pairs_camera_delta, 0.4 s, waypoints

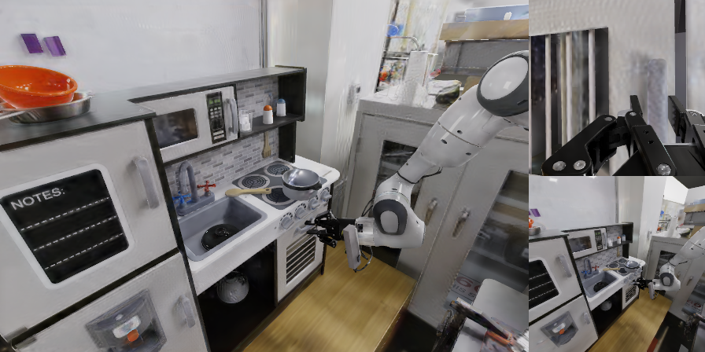R 160 182 908, -85 5 53, -22 -93 -28, 32. Camera 732, -4 -87 -48

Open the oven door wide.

position x=+4 y=+1 z=-2 rotation rx=+0.1 ry=+0.0 rz=+0.0 grip=-31
